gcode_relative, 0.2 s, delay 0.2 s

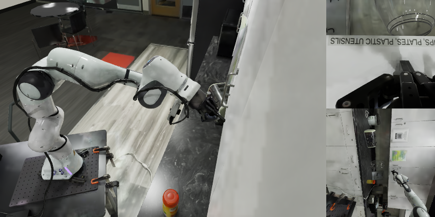R 729 -280 515, 70 -40 -59, 51 86 1, 0. Camera 401 -735 1050, 16 72 -68, 98 -22 0

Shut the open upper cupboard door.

G91 G1 X0.0 Y0.0 Z0.4 A0.3 B-0.1 C0.1 S0.0
